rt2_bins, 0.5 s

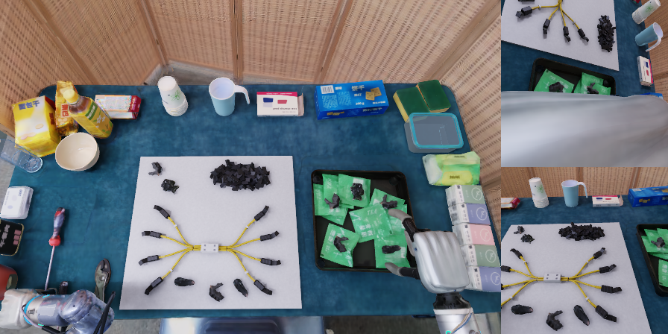R 314 -322 202, 39 59 -71, 87 2 50, 100, tips -29 63 140, -36 153 138, -48 81 99, -53 75 77, -67 75 62. L 203 494 9, 34 2 -94, -5 100 0, 3, tips -3 94 110, 15 103 140, 21 86 90, 34 80 75, 51 84 68. Camera 222 -29 840, 37 1 -93, 1 -100 0

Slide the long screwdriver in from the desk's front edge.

0 128 128 128 128 128 128 0 128 128 128 128 128 128 128 128 128 128 128 128 128 128 128 154 128 127 128 129 128 210 128 128 128 128 129 129 128 128 128 128 128 128 128 128 128
